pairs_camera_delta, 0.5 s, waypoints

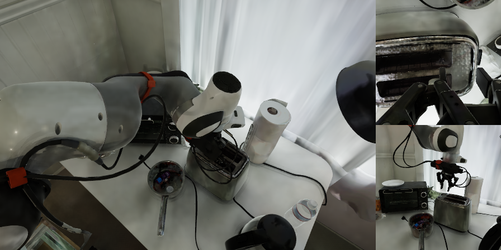R 67 62 789, -6 47 88, -75 -60 27, 45. Camera 913, 0 -62 -79

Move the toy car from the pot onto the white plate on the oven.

position x=-158 y=+91 z=+28 rotation rx=-6.4 ry=+3.1 rz=+7.1 grip=-1
